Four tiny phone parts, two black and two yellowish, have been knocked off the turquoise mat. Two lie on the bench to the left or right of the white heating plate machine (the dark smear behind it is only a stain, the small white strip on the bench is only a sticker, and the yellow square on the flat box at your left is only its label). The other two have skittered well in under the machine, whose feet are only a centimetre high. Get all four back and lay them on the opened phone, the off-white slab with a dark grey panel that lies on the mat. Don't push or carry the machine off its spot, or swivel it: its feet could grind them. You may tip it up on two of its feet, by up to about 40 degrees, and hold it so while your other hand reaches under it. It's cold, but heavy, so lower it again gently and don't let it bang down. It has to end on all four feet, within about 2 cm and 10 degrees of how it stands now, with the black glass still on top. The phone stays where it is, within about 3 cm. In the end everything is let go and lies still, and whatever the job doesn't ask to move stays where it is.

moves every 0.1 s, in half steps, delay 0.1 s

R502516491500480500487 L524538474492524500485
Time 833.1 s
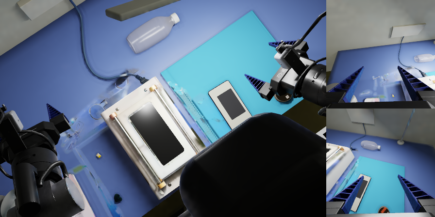C581 R558756319437558551562498579103e642670251 L420729280463560571589500546104e472721186

R504532483499458502487 L549576447481548498485
R512544481498450500481 L550600426475552498476e458466385
R514544482500452500487 L551596430477552499484e457462399
R512542481500452500481 L555602429475554500476
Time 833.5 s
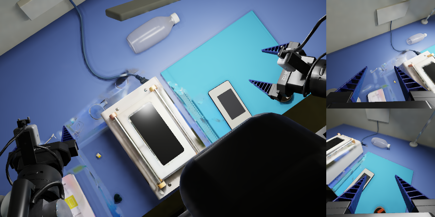C581 R558761315424557531537499593083e641664269 L430743271487569572599503514079e468717172

R512544481500452500487 L557600431477554497484
R510542483500450500481 L554598435479550497477
R511542485500450500487 L551596440481544496484
R511542487500452502480 L548592460487528497491
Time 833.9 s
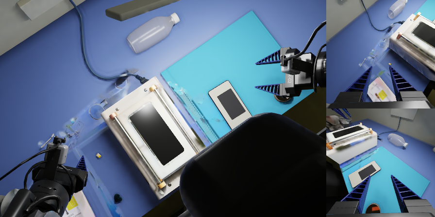C581 R560769311417556501502500600060e635666286 L441762258514579560597502475049e462711161

R509542486499452502487 L541590476491514498500
R506530492500466500489 L532568488496504499500
R504518501502482500495 L521546493
R503508497500492500500 L510520498e496494493
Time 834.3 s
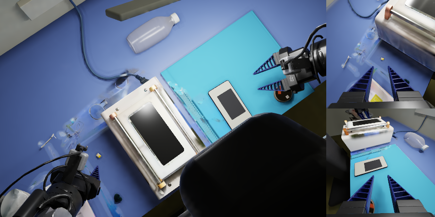C581 R561776308419555478473500596041e628675293 L448778254519582554594500466045e464711160

L505508497e488492493
hold
hold
hold
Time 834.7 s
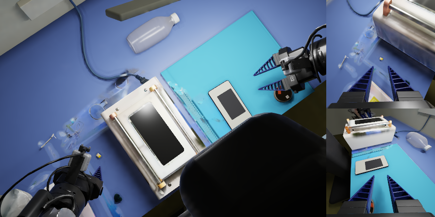C581 R562776308420555476471500596040e627676293 L449779253519582554594500466045e464711159

hold
L507526513500500500488
L512552526500500500488
L515554527500502500493
L510542522e484504520
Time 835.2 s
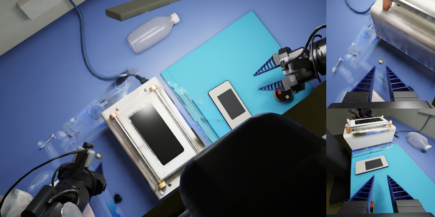C581 R562776308420555476471500596040e627676293 L451786256520582554594500466033e465713162

L506526515e478496510
L504518507
L501512504
L499508502
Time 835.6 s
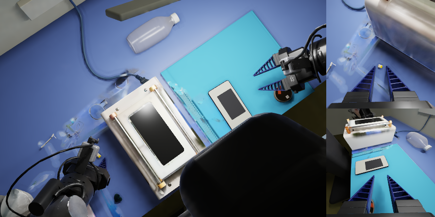C581 R562776308420555476471500596040e627676293 L452791259520582554594500465033e462713165

L500506500500500500467e487494499
L499506496500500500467e487494497
L499506494498500500481
L499506494498500500488
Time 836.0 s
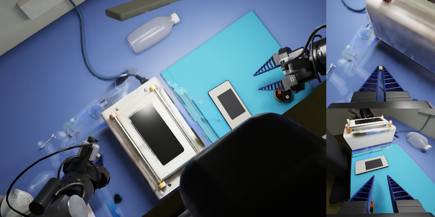C581 R562776308420555476471500596040e627676293 L452791260520581555594501466013e461713165

L499506494498500500488
L499504494498500500488
L499504494
L499506494
L499506494
L499504494
L499504494
L499504494
L499504494
L499504494
L502482491
L505460486
L517416492
L527386493
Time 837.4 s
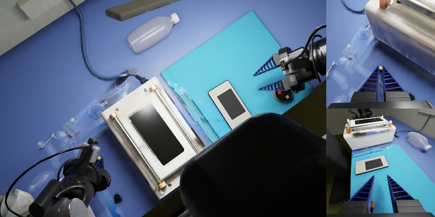C581 R562776308420555476471500596040e627676293 L454785258520582554594499466013e461711162

L537376499500502502490
L540380503
L555400516491500506490
L568420527482500511490
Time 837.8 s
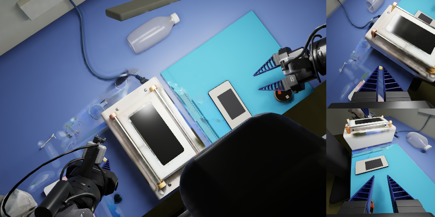C581 R562776308420555476471500596040e627676293 L460765257520583553594498466013e460709158

L596444549472502511490
L606464557464500515490
L614474563463502515490e420456748
L612480562461502516490e402378766
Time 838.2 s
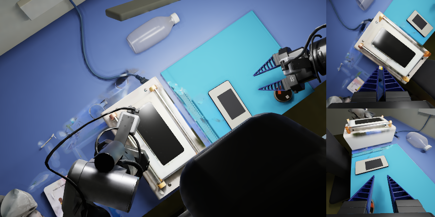C581 R562776308420555476471500596040e627676293 L481754265512594531595497470013e456714192

L597496561463508519490e471390731
L598506567471512517490e551424685
L595522563491522506490
L588538559503528497490
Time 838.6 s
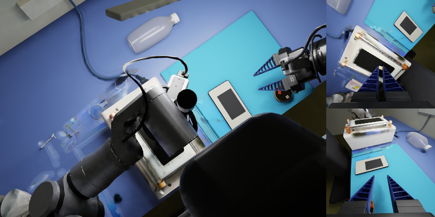C581 R562776308420555476471500596040e627676293 L503754277506599510593498464013e453699231

L586554559518536488490
L587564561528542481490e510500506
L583572556532546478490e498506492
L580574557536550479490
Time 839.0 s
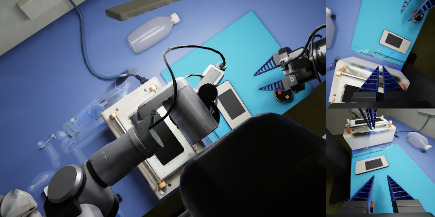C581 R562776308420555476471500596040e627676293 L522765290521595522579496439013e460700236

L572576551534544479490
L568576543528538481490
L540568528516522490490
L517562512505506497490
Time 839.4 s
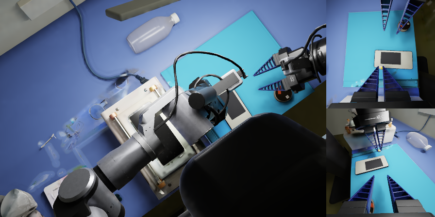C581 R562776308420555476471500596040e627676293 L537779300542584533557504418013e463703233

L505540505
L502524500e506496509
L500508500500500500514e498492509
L500502502500502500512
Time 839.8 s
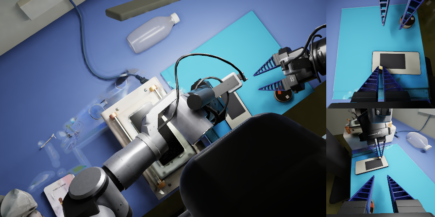C581 R562776308420555476471500596040e627676293 L538787301544584533556504417013e467705233

L500498502500500500510
hold
hold
hold
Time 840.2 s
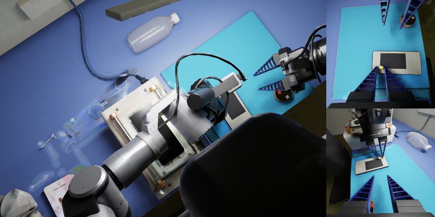C581 R562776308420555476471500596040e627676293 L538787301544584533556504417024e466704234

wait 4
L490462494
L483422488498498500500
L458404477497490503508
L437404462493482506508
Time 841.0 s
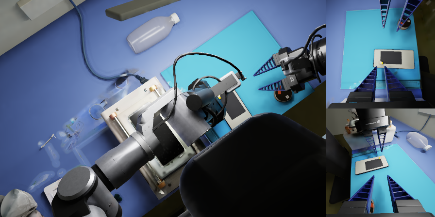C581 R562776308420555476471500596040e627676293 L536780299543585532556503417024e462702234

L422412451491478506512
L426412450493480504508
L422430441495480503510
L419442437497480503506
